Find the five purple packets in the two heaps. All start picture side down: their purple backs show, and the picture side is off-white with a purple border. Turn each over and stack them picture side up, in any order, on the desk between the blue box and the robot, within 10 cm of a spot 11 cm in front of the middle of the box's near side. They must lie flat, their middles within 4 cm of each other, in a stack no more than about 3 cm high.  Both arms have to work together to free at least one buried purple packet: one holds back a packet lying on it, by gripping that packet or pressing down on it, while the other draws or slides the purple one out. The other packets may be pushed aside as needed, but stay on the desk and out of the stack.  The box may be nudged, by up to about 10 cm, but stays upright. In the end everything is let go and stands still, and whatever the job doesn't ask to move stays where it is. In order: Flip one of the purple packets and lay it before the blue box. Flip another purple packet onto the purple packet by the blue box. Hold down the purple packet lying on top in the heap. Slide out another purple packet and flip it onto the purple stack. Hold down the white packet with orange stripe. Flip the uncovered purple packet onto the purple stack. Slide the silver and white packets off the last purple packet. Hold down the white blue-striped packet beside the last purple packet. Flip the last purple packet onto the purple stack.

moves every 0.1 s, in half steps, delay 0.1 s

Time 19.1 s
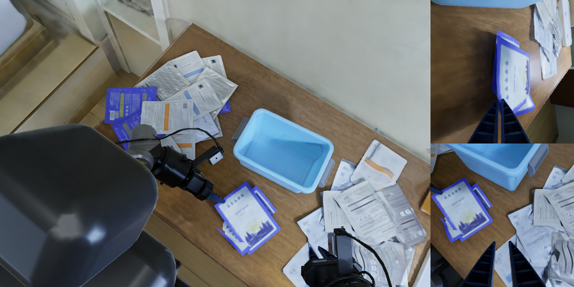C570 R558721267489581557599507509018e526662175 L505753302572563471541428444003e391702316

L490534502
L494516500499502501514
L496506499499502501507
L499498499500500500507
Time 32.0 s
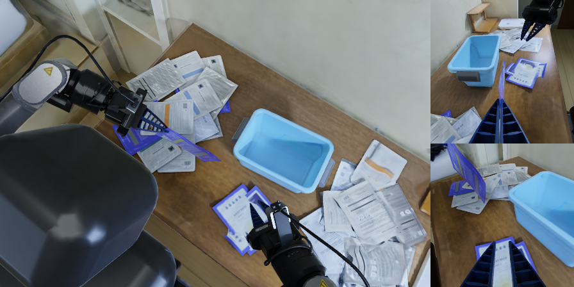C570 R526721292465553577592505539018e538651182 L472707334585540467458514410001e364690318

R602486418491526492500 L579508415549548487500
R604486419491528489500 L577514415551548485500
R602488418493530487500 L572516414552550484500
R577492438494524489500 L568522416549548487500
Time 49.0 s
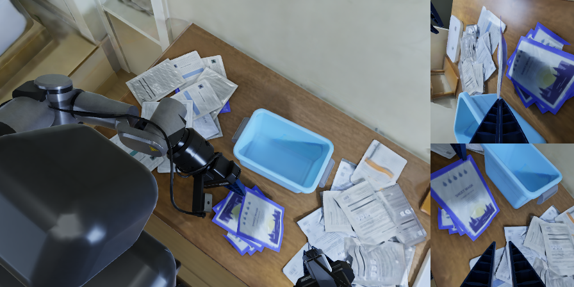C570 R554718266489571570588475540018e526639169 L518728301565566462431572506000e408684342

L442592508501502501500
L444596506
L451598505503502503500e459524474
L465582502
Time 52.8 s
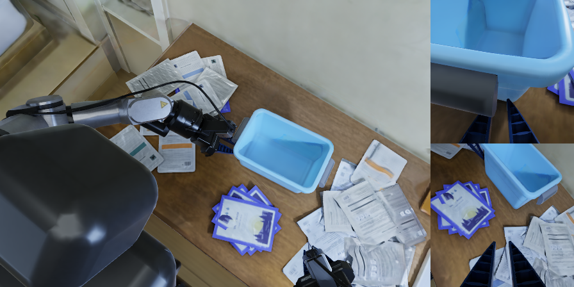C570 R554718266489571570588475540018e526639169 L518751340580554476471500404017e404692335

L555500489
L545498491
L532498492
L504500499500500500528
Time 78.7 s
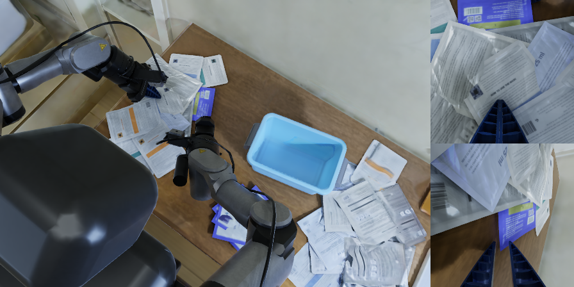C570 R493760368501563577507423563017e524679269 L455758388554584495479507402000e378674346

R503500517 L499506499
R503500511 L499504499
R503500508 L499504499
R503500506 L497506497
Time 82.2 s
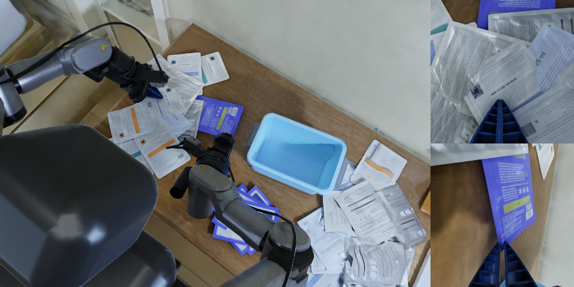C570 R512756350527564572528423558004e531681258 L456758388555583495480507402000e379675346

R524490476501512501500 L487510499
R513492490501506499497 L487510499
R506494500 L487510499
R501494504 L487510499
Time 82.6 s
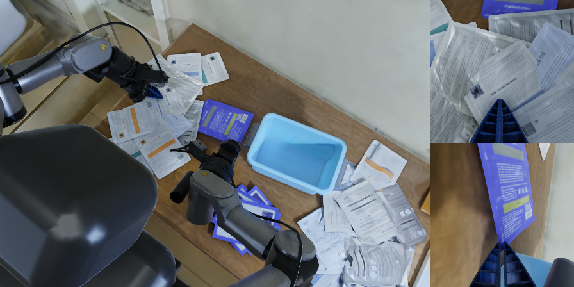C570 R516755346532564570532423556003e533681255 L456758388555583495480507402000e379675346

R500494503 L487510499
R500494503 L487510499
R500496503 L487510499
R500496503 L487510499
R500496503 L487510499
L487510499
L487510499
L487510499
L487510499
L487510499
R501500504501508501498 L487510499
R504498507501516501498 L487510499
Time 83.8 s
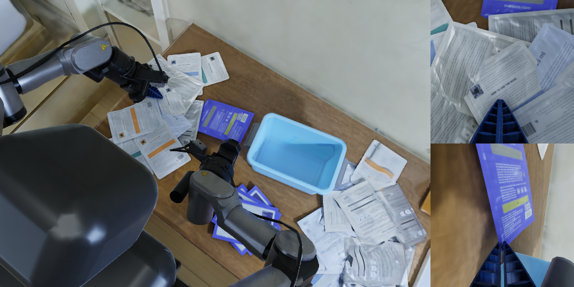C570 R516755346533564570532423555003e532682255 L456758388555583495480508402000e379675346

R509500508499530501498 L487510499
R511500511499542501498 L487508499
R507490513500538500498 L487508499
R504484510500532500498 L489510497
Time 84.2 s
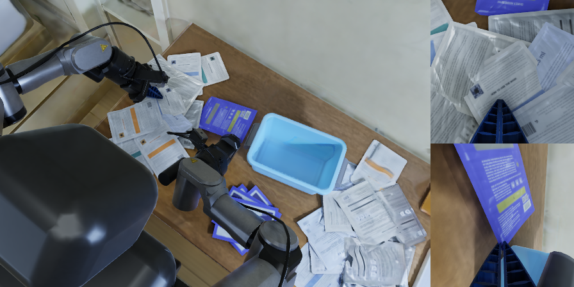C570 R518754348548564560544423546003e525685261 L456758388555583495480508402000e379675346

R502466507501518501498 L490510499
R499450507501506501498 L489510500
R487440504500492500498 L487500499
R477436500500482500498 L486490500
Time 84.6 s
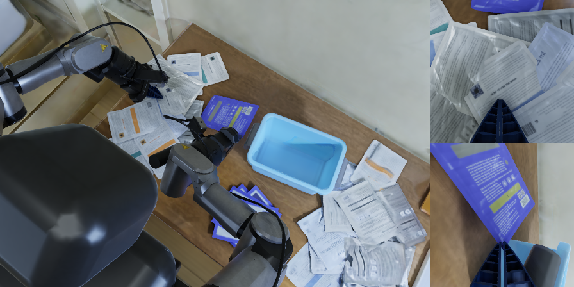C570 R518746349554564555549423542003e522684264 L456758388555583495480507402000e378674346

R460436498501468501498 L476466507
R450436494500460500500 L473442516
R460454492500466500500 L468424530
R470470493500476500500 L461422532
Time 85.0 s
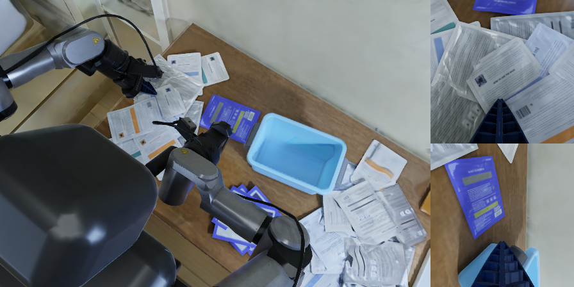C570 R510733349540563566539423551000e529680262 L451751389554584494479506402000e375671346

R500500500500500500500 L500500500
R500500500500500500500 L500500500
R499500496 L493492493
R497500497 L492478517
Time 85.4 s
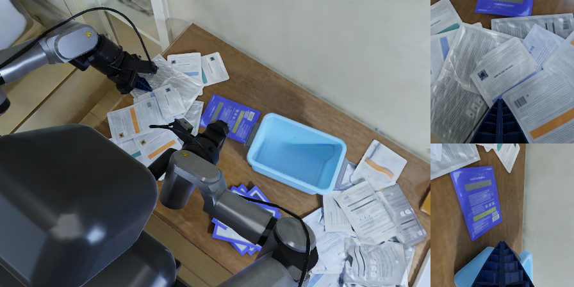C570 R508730349536563569536423552000e532678261 L448747390554584494479506402000e372668347

R500504497 L503494503
R500504497 L503494503
R500504497 L503496503
R506520494496500493518 L523490500496500501500
R511536489494502486518 L542486494493500502500
R521566487494504486513 L583480483492502500500
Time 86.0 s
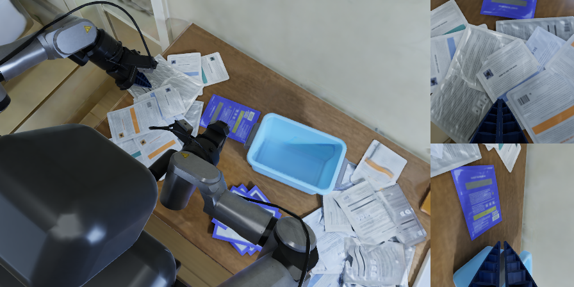C570 R509732348538562568533422553010e531679261 L450745391553584493480504402000e374667348

R528588488493504487500 L607480476487502502500
R527594495496504496500 L624486473491504497500
R518586504499504507500 L623498471
R514562503499502507500 L616520467499502496500
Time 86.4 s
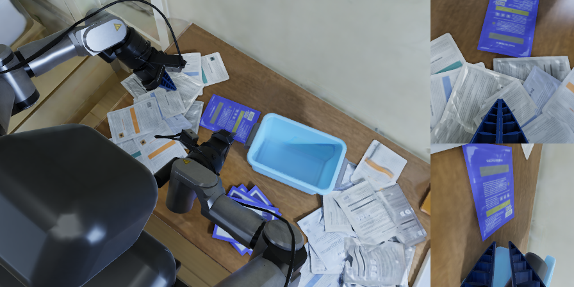C570 R513747348543562566531421554017e527683260 L472742385553584487479498402000e389669351

R510540501499502504500 L610534467501502493500
R503520500 L575554478
R501508499 L548562482501500496500e556536474
L518550495e535528478
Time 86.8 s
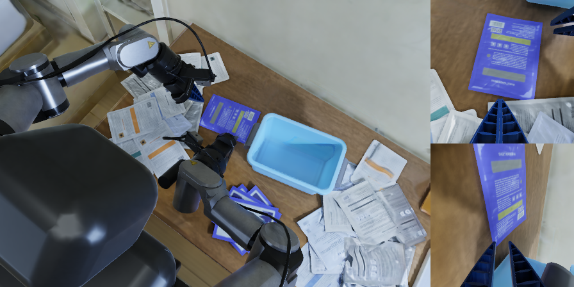C570 R515754349542563565533423554017e526685259 L490751380556582486477499403000e404674350

L507532498
L500514506
hold
L503498503
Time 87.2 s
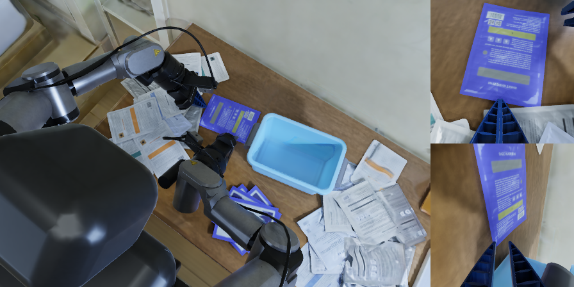C570 R515754349542563565533423554017e526685259 L492757379556581487478499402000e408678347

L503498503
L503496503
L501496501
hold
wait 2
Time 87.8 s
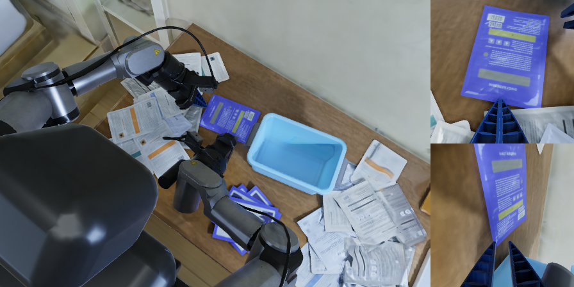C570 R515754349542563565533423554017e526685259 L492757379557581487478499402000e408678347

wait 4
R499508501 L500506500
R500514503 L500510500
R501522504 L500516497
R501526504 L501520496
R501522501 L501520496
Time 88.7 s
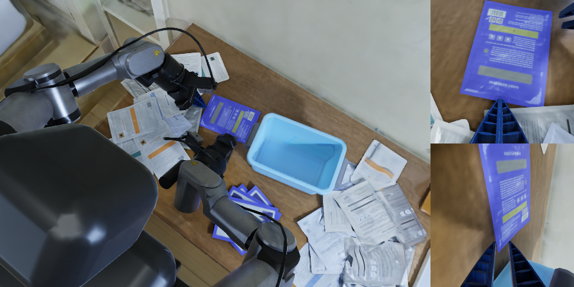C570 R515757350541564565534423554017e524686259 L492759380557581487478500402000e409679346

R500516500 L501516496
R500508500 L501508499
R500506500 L501508499
R500506497 L500508497
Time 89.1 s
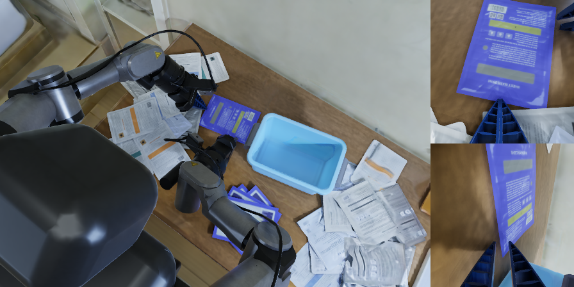C570 R515760350542563565533422554017e523687260 L492761380557581487478500402000e410679346

R500506497 L499508496
R500506494 L497508494
R500506494 L497508494
R500506494 L497508494
R500506494 L497508494
R499506496 L497508494
R500506497 L497508494
R501506496 L497508494
R501506496 L497508494
R500506494 L497508494
R500506494 L497508494
R500506494 L497508494
R500506494 L497504494
R500506494 L499502496
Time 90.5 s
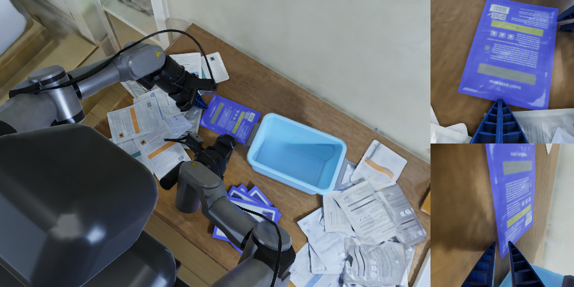C570 R515760350542563566533422553016e523687260 L492761380558581487479500402000e411679346

R500506494 L500496497
R500506494 L504492499
R500506494 L506492497
R500506494 L506496494
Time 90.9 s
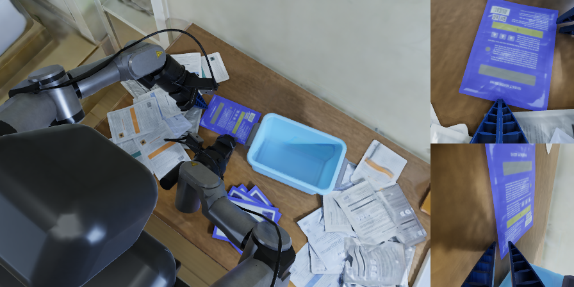C570 R515760350542563566533422553016e523687260 L493760380557581487479500402000e411679346

R500506494 L501504496
R500506494 L500510497
R500506494 L500512497
R500506494 L503510497
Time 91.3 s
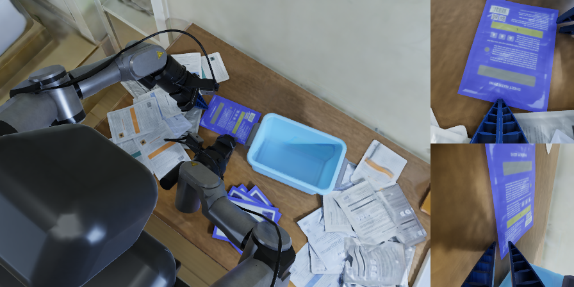C570 R515760350542563566533422553016e523687260 L493761379557581487478500402000e411679346

R500506494 L501506496
R500506494 L499506496
R500506494 L499506496
R500506494 L499506496
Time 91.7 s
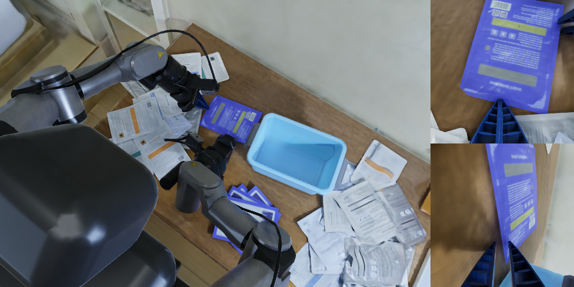C570 R515760350542563566533422553016e523687260 L494761380557581487479500402000e412679346

R500506494 L497506494
R500506494 L497506494
R500506494 L496506496
R500506494 L496506496
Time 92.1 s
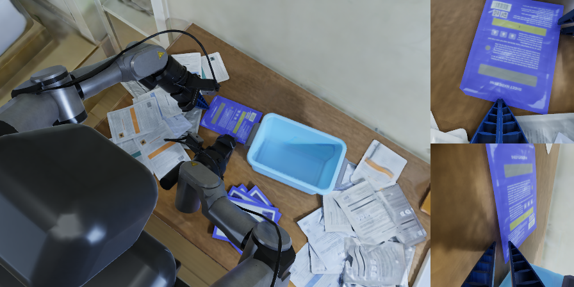C570 R515760350542563566533422553016e523687260 L494761380557581487478500402000e412679346

R500506494 L497506497
R500506494 L497506497
R500506494 L496506496
R500506494 L496506496
R500506494 L496506496
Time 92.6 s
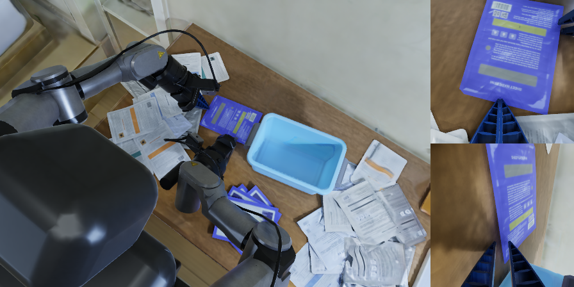C570 R515760350542563566533422553016e522687260 L494761380558581487478500402000e412679346

R500504494500504500500 L496506496
R501502493 L496506496
R503500491499506501500 L496506496
R503498491499506501500 L496506496
R506498500 L496506496
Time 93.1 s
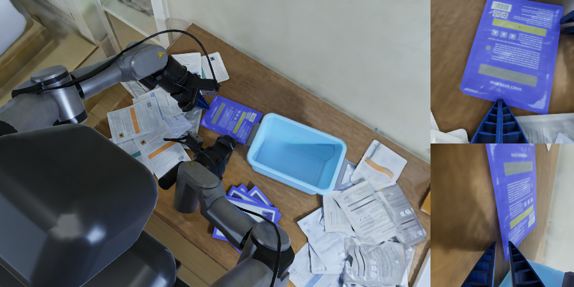C570 R515760349543563564535422552017e522688260 L494761380558581487478500402000e412679346

R507500510 L496506496
R512498520 L496506496
R516498521 L496506496
R514498520 L496506496
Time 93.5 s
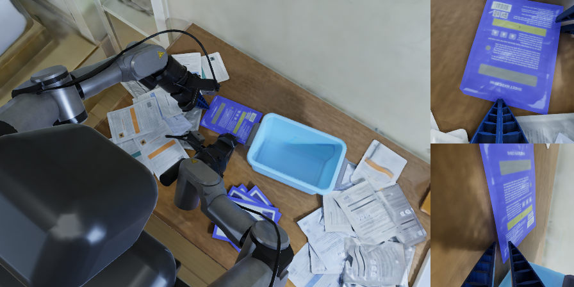C570 R517760351544563564536423552016e521687261 L494761380558581487478500402000e412679346

R514498517 L496506496
R507500507500502500491 L496506496
R503502500500502500491 L496506496
R499500499501500499488 L491496497
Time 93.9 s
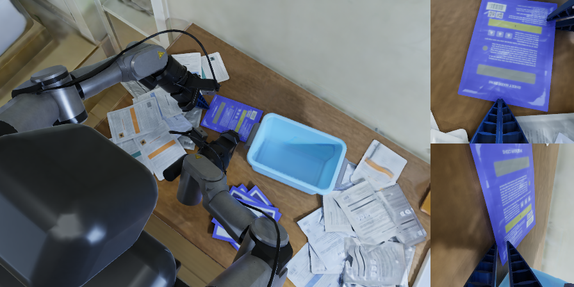C570 R518760353544564563536423552009e521687262 L494761380558581487478500402000e412679346

R497498500501500499494 L489488500
R499492501 L476464510
R500486503 L468442519
R499472510 L458432526
